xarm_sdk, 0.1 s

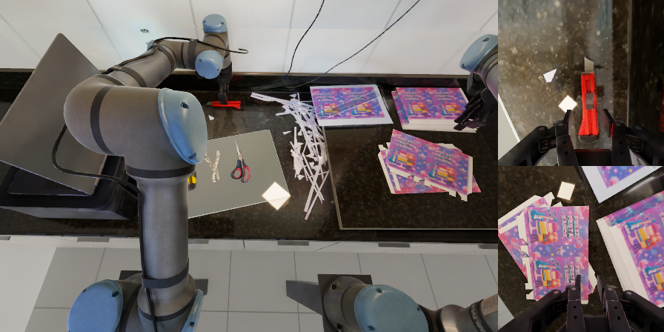R 541 -711 175, -1 0 -100, 91 -42 -1, 28. L 754 101 52, -1 0 -100, 100 -4 -1, 50. Camera 77 -9 771, 44 0 -90, 2 -100 0
right.set_servo_cartesian([540.8, -710.9, 174.6, -179.5, 0.3, 65.0])
right.set_gripper_position(276)
left.set_servo_cartesian([754.0, 101.4, 52.4, -179.6, -0.1, 87.5])
left.set_gripper_position(489)

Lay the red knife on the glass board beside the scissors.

left.set_servo_cartesian([753.2, 101.2, 49.6, -179.6, 0.0, 87.4])
left.set_gripper_position(485)
